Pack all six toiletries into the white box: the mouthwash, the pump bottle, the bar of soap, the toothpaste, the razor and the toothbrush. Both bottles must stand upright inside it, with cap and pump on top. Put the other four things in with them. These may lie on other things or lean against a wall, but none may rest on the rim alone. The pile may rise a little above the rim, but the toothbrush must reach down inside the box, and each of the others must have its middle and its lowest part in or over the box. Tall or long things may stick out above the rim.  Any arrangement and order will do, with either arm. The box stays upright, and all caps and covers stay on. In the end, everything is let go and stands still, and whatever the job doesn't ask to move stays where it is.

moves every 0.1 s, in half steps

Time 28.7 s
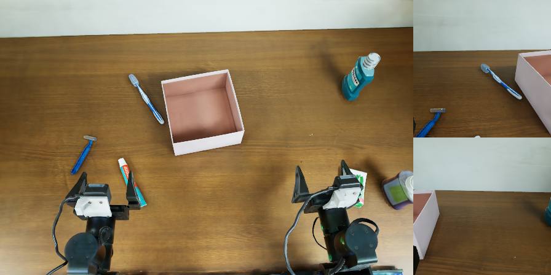C568 R565684306493508599600500507099 L448683301501511599600500499098

L504492501496500499460
L511482502491500496460
L516484508477498495472
L514476512469490492489
L505484518456478487495
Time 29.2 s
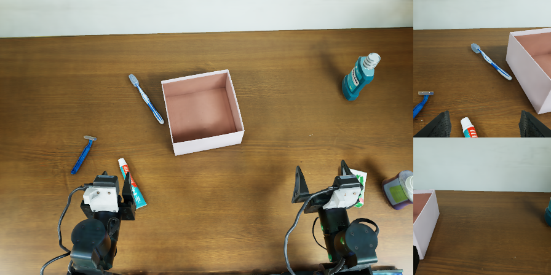C568 R565684306493508599600500507099 L453686302505527596600499496049

L496492521447468486500
L486496524445458485500
L483498525446454484500
L487500527446454481500
L494502527447456479500
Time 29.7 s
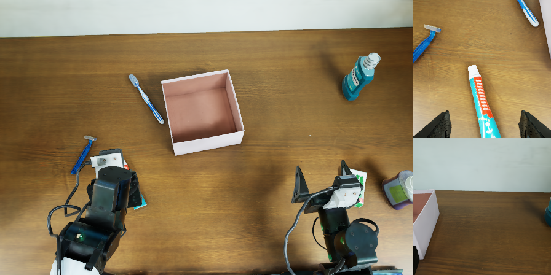C568 R565684306493508599600500507099 L453694304489576564598499519049

L501506520449460479500
L504516508451462480500
L508510503463470480500
L510508499473476482500
L508496506490484486500
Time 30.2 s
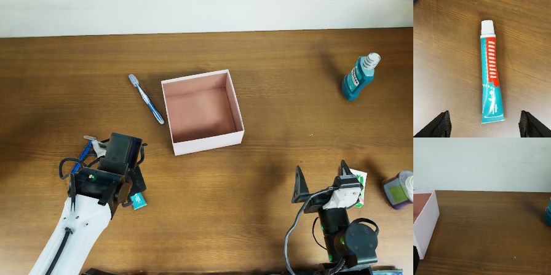C568 R565684306493508599600500507099 L453700301486594530593503537049

L507490512499490490500
L503484514504494493500
L503484514505496496500
L500484514505496496500
L500484514504496498500
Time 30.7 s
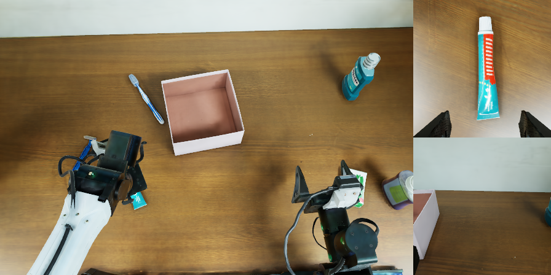C568 R565684306493508599600500507099 L453700302488595529592500539049

L499488512
L500494507
hold
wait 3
L496530488494500501500
L492560473486500503500
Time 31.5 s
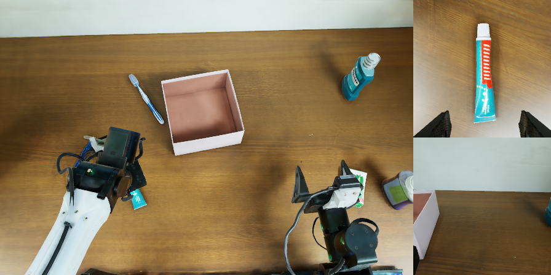C568 R565684306493508599600500507099 L453699303488595530591499540049

L488592471483498503500
L487612472481498504500
L487612487486498503500
L486610493489498502500
L488584507497500501500
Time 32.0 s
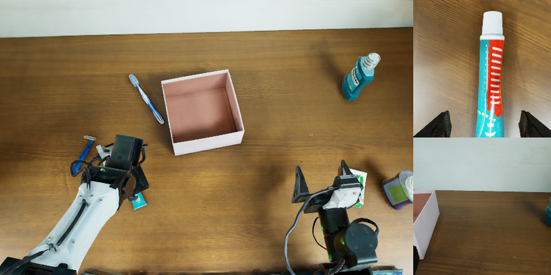C568 R565684306493508599600500507099 L451718305486596526590501544049

L493560517503504499500
L497536519506506499500
L498530513502508501500
L499526494497508501500
L499522487496506502500
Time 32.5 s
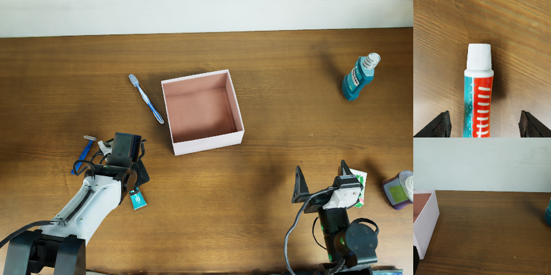C568 R565684306493508599600500507099 L451723311488594531590497544049

L499516483496506502500
L499518480493506503500
L499518480493506503500
L499518480493506503500
L498514484496504502500
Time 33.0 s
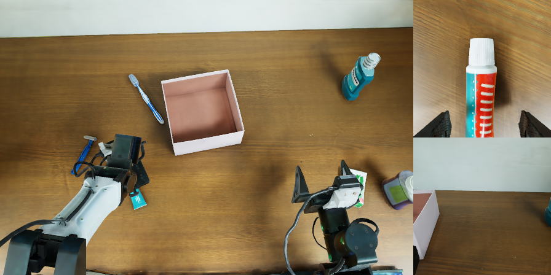C568 R565684306493508599600500507099 L451724311488594530590498543049

L499508490
L501504496
hold
hold
hold
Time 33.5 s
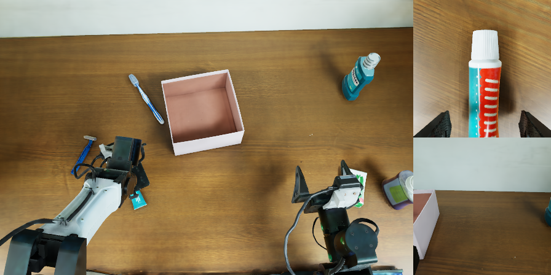C568 R565684306493508599600500507099 L451725309487595530591499542049

L500500500500500500465
L500500500500500500465
L500498500500500500484
L500498500500500500494
L500498500500500500494
L500498500500500500494
L507476522506500499504
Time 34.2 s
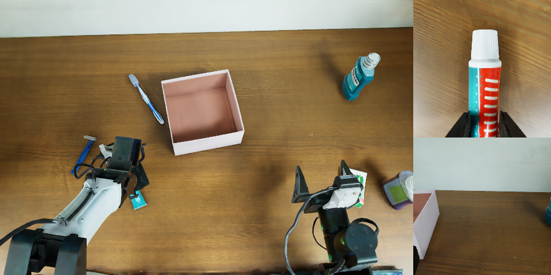C568 R565684306493508599600500507099 L451725309487595529591499542020

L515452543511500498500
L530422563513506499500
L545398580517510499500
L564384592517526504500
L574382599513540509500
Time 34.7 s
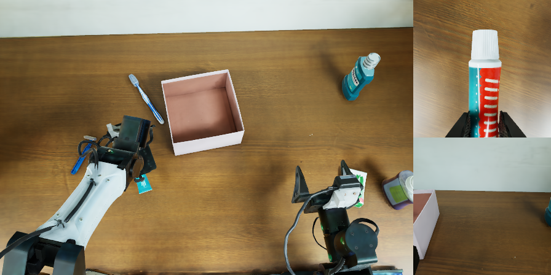C568 R565684306493508599600500507099 L459710319490594534594498533020

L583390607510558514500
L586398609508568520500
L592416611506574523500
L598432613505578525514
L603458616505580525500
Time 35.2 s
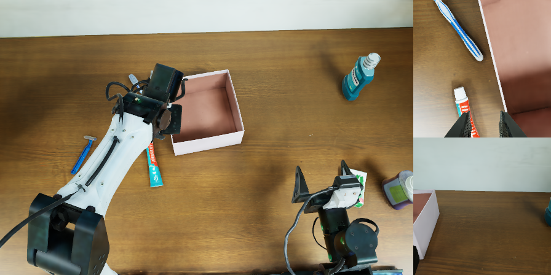C568 R565684306493508599600500507099 L477694341496592539599509490024

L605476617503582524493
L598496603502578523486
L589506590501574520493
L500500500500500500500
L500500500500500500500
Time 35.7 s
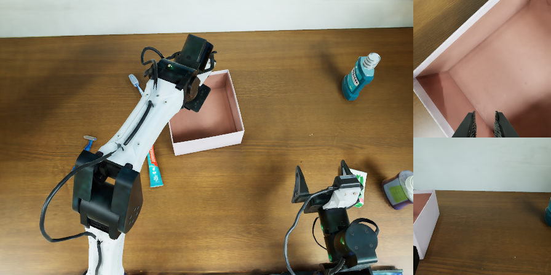C568 R565684306493508599600500507099 L491697355499593538588519456014

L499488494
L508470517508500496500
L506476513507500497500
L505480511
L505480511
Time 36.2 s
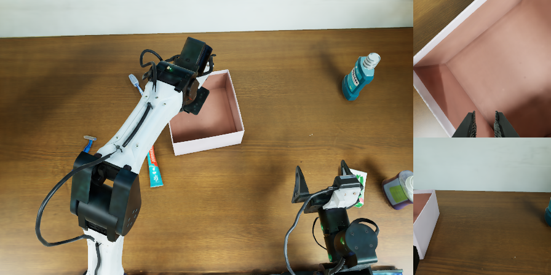C568 R565684306493508599600500507099 L490696355499593537588518457014

L492490490501496498534
L482504466497492498534
L468498443496482495516
L459476432501472491500
L444458418505458484500
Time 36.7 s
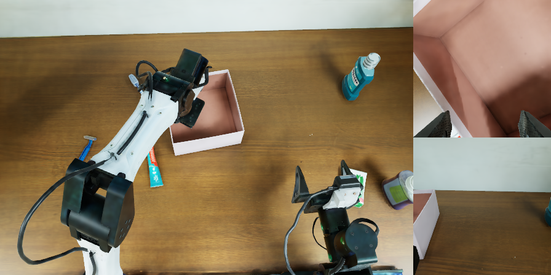C568 R565684306493508599600500507099 L486698346497594534591516461048

L429456400507446483500
L418480388503436481500
L416502384502432479500
L427518404502432479500
L439524421503434481500
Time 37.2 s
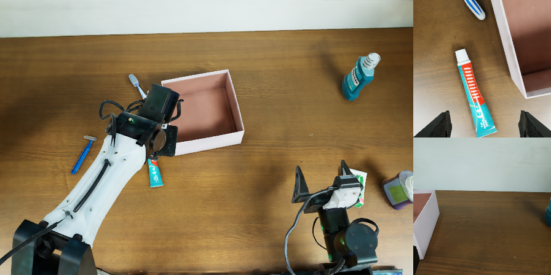C568 R565684306493508599600500507099 L472696324496594533600506495048

L460516452505446482500
L470512466504456486500
L479502484504470491500
L486502488503480495500
L488500492502486497500
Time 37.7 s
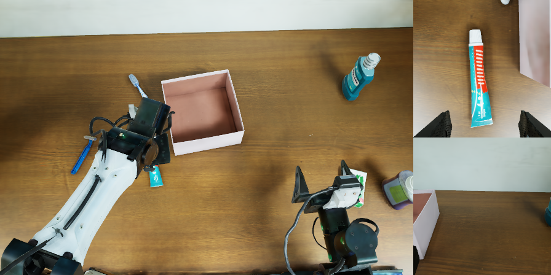C568 R565684306493508599600500507099 L469698320495594533599500514048

L488500492502490497500
L490498493503492499500
L490500493503492499500
L492500494503494499500
L493500496
